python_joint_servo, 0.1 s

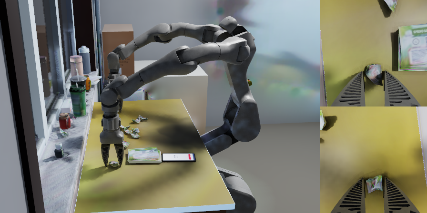R joints 29 -35 -139 -55 45 -12 60, 604 -341 17, 1 5 -100, 99 -13 0, 52. L joints -28 36 136 -53 -38 2 -62, 601 345 17, 0 -6 -100, -100 3 0, 54. Camera 531 1788 811, -9 -93 -34, -100 10 0
right.servo_j([0.515, -0.610, -2.422, -0.952, 0.782, -0.205, 1.052])
right.gripper.move(0.052)
left.servo_j([-0.490, 0.623, 2.381, -0.918, -0.667, 0.032, -1.090])
left.gripper.move(0.054)

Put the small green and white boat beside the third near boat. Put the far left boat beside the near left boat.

right.servo_j([0.535, -0.619, -2.425, -0.965, 0.784, -0.211, 1.065])
right.gripper.move(0.054)
left.servo_j([-0.506, 0.631, 2.381, -0.929, -0.663, 0.034, -1.102])
left.gripper.move(0.055)
